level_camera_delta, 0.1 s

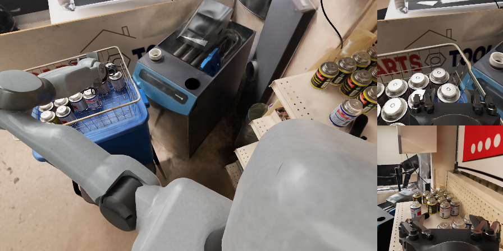R 714 424 -7, -1 27 96, 100 -1 1, 89. L -387 846 774, -11 69 72, 99 0 15, 61. Camera 714, 0 88 48, 100 0 0

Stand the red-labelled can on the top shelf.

L501506493500500500501
